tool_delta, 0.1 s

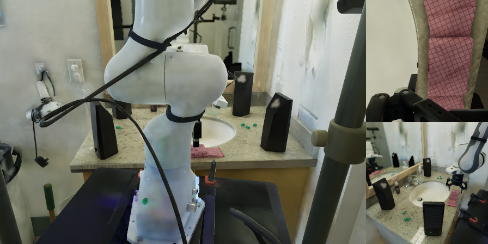R 39 469 892, 0 100 1, 11 1 -99, 87. Camera 526, 0 40 91, 100 0 0

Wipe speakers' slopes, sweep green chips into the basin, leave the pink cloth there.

R499501518500500498500
